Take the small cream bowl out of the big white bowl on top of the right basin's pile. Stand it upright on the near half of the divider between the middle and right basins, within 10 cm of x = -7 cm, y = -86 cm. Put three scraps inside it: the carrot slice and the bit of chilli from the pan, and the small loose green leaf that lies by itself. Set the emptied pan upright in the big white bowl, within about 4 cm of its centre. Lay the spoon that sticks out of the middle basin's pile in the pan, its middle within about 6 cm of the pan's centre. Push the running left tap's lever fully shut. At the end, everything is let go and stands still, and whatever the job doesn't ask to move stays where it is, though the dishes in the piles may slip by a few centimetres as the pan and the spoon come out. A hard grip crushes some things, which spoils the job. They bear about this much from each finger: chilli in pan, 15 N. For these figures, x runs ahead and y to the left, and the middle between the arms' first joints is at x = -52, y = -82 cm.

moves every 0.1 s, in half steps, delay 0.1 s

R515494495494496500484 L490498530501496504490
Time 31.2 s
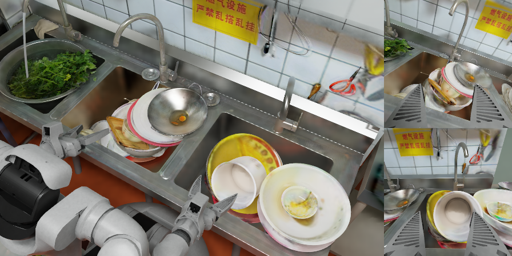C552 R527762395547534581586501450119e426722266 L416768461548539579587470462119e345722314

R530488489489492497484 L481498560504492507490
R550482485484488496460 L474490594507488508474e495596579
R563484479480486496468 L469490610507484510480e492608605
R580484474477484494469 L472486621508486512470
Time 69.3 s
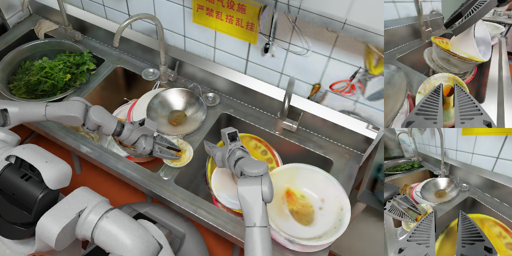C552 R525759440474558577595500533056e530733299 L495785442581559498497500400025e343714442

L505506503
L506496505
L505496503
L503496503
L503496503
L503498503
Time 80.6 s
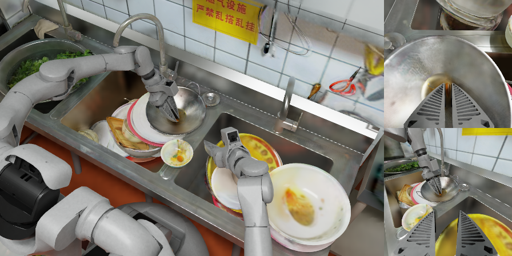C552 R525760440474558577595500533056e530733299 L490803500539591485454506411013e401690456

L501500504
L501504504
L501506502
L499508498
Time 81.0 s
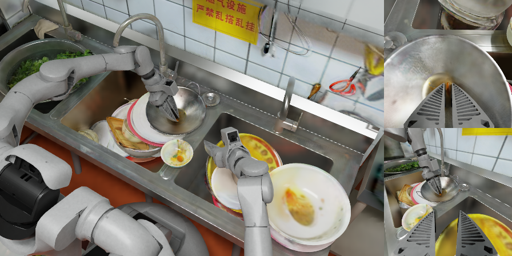C552 R525760440474558577595500533056e530733299 L490803500539591486454506411014e401690456

L501510498
L501510498500500500495
L499508498500500500495
L499508496
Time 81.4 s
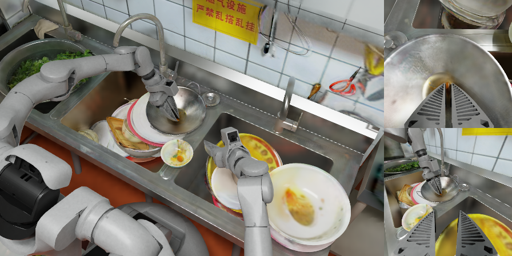C552 R525760440474558577595500533056e530733299 L490804501540591486455506411010e401690456

L498508494
L498508494
L498508494
L498508494
L498504494
L498502494
L498498494
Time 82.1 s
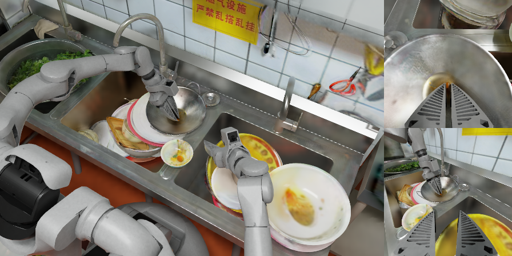C552 R525760440474558577595500533056e530733299 L490804501540591486455506411009e401690456

L500500500
L500500500
hold
hold
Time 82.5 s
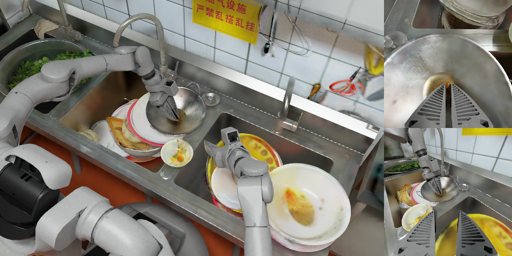C552 R525760440474558577595500533056e530733299 L490804500539591486454506411009e402690456

hold
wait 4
L500480500
L500460500
L500440494499498496500
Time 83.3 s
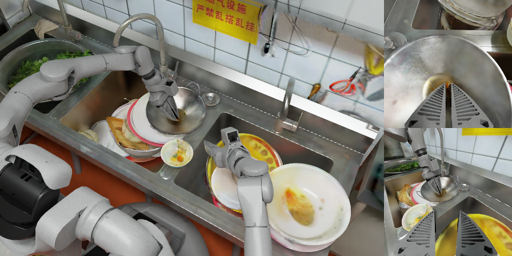C552 R525760440474558577595500533056e530733299 L490803500539591486454506411009e401690456

L501430483498496494500
L501424468497492489500
L501424454493488485500
L493432437493484483500
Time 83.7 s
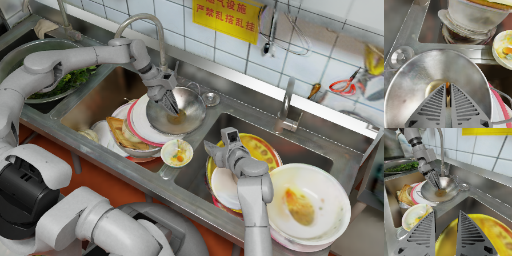C552 R525760440474558577595500533056e530733299 L490789495544589486458507410009e388683459

L494436426492482481500
L490450413489480478500
L488462405489480476500
L483482395489478476500
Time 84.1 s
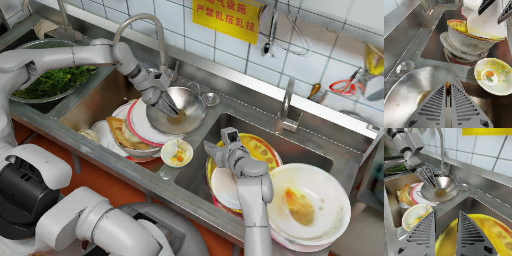C552 R525760440474558577595500533056e530733299 L492775481559580489471508405009e367682458

L483492390489478476500e397542462
L482512386487480479500e413546460
L480534381485480479500
L489540395488484481500
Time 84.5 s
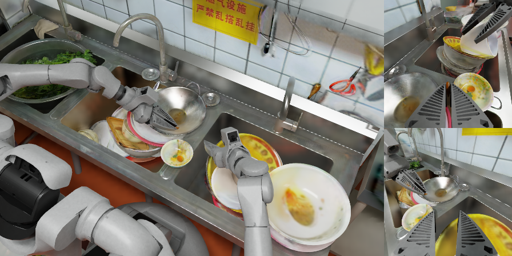C552 R525760440474558577595500533056e530733299 L490773461573568495488506401009e348689451

L494542410488486483500
L497548434490490488500
L498552452493494492500
L499546477496496495500
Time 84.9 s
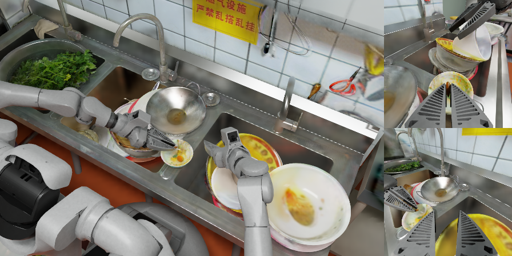C552 R525760440474558577595500533056e530733299 L489782447580560498497502400009e342695447

L500542487
L502524499
L504508499e499516496
L504498499e497512497
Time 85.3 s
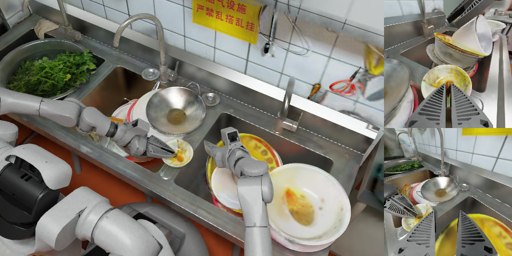C552 R525760440474558577595500533056e530733299 L488788444581559499498500400009e342699446

L498510492
L499506496
hold
hold
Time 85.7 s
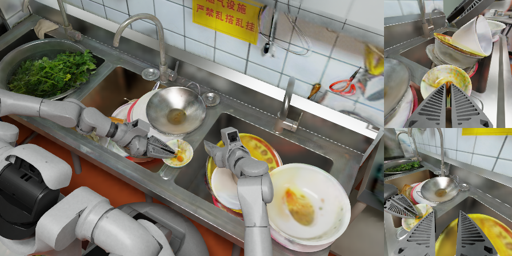C552 R525760440474558577595500533056e530733299 L489789444581559499498500400009e342701446

hold
hold
hold
hold
L500500500500500500511
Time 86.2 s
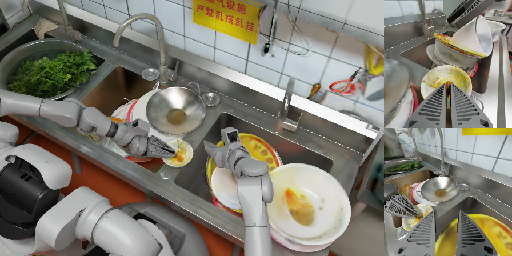C552 R525760440474558577595500533056e530733299 L489788444581559499498500400009e342701446

L500500500500500500511
L500500500500500500507
hold
hold
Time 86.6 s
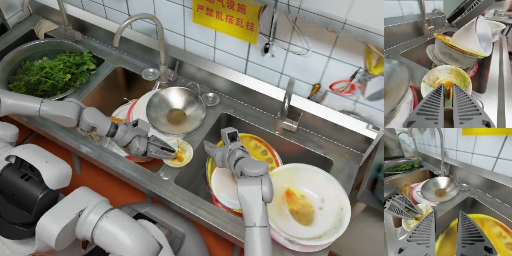C552 R525760440474558577595500533056e530733299 L489788444581559499498500400019e342700446

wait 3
L500478500
L498458501
L487440512500494500500
L478436523502486499500
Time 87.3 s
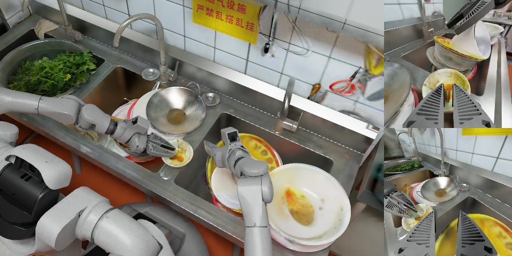C552 R525760440474558577595500533056e530733299 L489784444581558498498500400019e341699445

L468446533502480499500
L462458534499478498500
R479498513504492493496 L463464536499478498500
R456498526508484485500 L465466536499480498500
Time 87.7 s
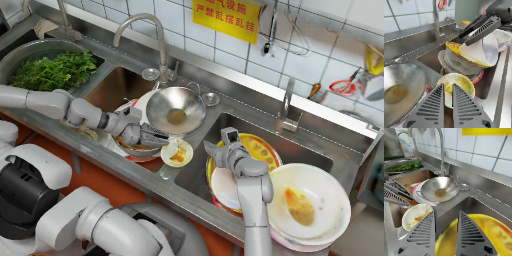C552 R524760440473558577594499533056e530733300 L483773451581558510512501401019e334690441

R433492539513476475489 L472474532499484498500
R423486549518474469492 L477482528499484498500
R412484556519470465488 L474498516498486499500e474520462
R409484557519468465492 L460528500490486503500e473524460
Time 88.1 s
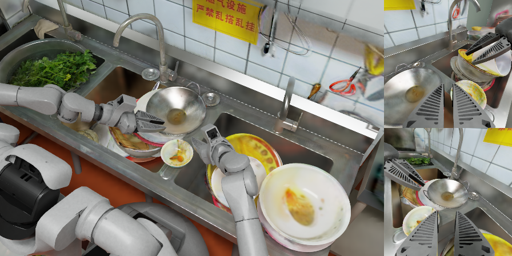C552 R512761446471557577588484545043e532732301 L480764460582554521522504403019e330686437

R409486559521470464492 L454540501489484503500e474520462
R405496560521470466500 L455538503489484503500e477516467
R397510559520470469500 L452540515487482506500
R392522558520472469500 L450536530487480506500
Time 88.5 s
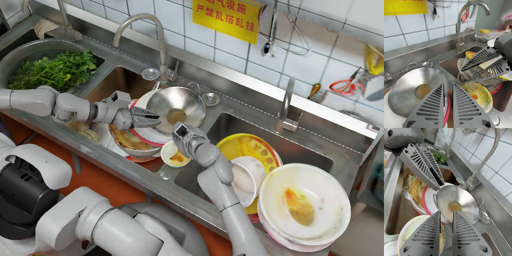C552 R490766457467556576567457561030e533735312 L475762465580553529532503405019e325689430

R398532558516476476500 L453518552491478505500e483520478
R409538559513480481500 L450524557490476503500e482540481
R438540557510486486500 L453522579489476503505
R452536550506492494500 L450524597487474504505
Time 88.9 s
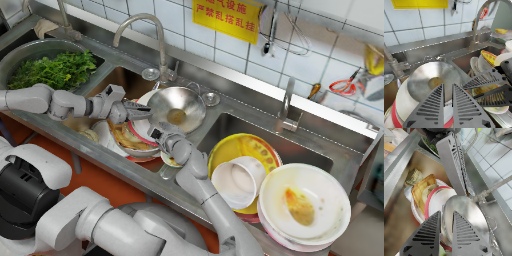C552 R472776467465556575549442565030e529742323 L466764477574556538546499411020e322693427

R478518532e476522524 L453508621491474505506e507544508
R491500513 L456506624493476504500e510568514
R496498501 L468502623490476501500
L471506624490476501500
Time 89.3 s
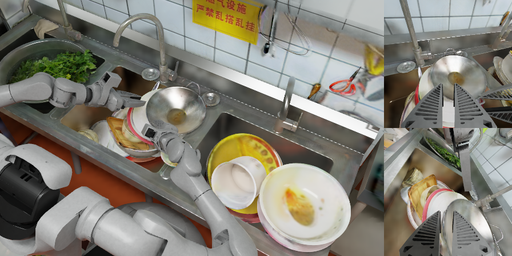C552 R467779472464555576546440565030e525745328 L456770499564562545561494421026e325700429

L484512620490482503500e548552542
L496522616489486503500e563554550
L515542604485490505500
L524546601485492505500
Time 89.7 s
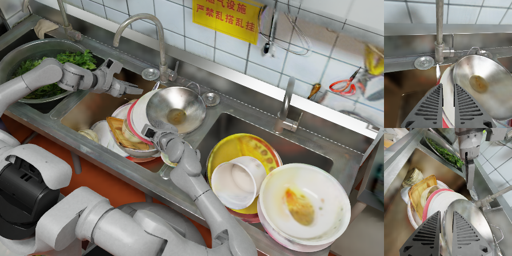C552 R467779472464555576546440565030e525745328 L451778521555569546570491430026e335709437

L534542590488494502500
L536540579490496501500
L533534555494498500500
L531522541496498499500
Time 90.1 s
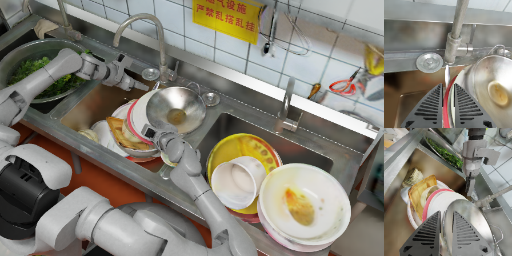C552 R467779472464555576546440565030e525745328 L455791537551575541573487433026e350712447

L522510523
L514494510
L506492505
L502496501
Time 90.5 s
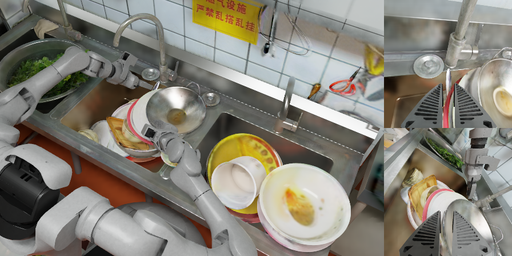C552 R467779472464554576546440565030e525745328 L458793541551576540574486434026e356712450

L502496501
L501496502
L501496502
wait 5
R497508505 L507508504
R496516507502498499500 L515516508
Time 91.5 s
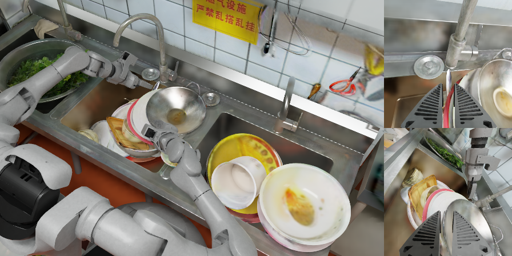C552 R467779473464554576546440565030e525745328 L459793541551575541574486434026e357712450

R488524510 L519524513
R487526512 L519524513
R490518509 L514516510
R493510511 L513514509
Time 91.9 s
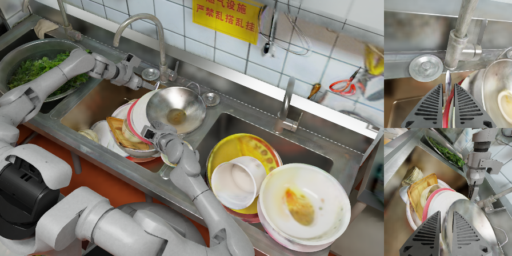C552 R466783474463554576545439565030e523747329 L462797543551575541574486434026e361712451

R493510511 L511516507
R493508511 L510514505
R493506511 L508512506
R496504507 L506508506
